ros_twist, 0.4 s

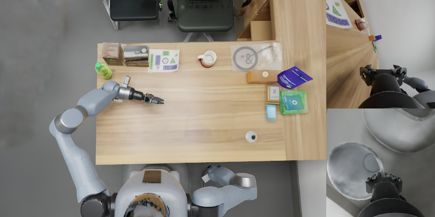R -12 -426 330, -11 -13 -99, 82 55 -16, 16. L 453 -50 908, -23 -97 -6, -29 1 96, 103. Camera 284 -42 2089, 11 0 -99, 0 -100 0

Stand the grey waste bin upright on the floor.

right_twist: {linear: {x: 0.001, y: -0.001, z: -0.088}, angular: {x: 0.00, y: 0.00, z: 0.00}}
right_gripper: {position: 0.000}
left_twist: {linear: {x: 0.000, y: 0.000, z: 0.000}, angular: {x: 0.00, y: 0.00, z: 0.00}}
left_gripper: {position: 0.103}
